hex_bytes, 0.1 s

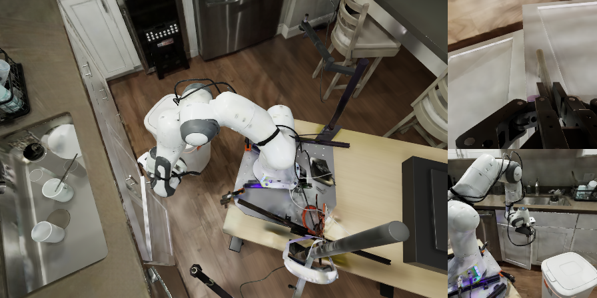R -374 1301 437, -30 95 -5, 14 -1 -99, 13. Camera 1046, 0 90 44, 100 0 0

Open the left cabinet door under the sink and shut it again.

8878077D6816820856FFF
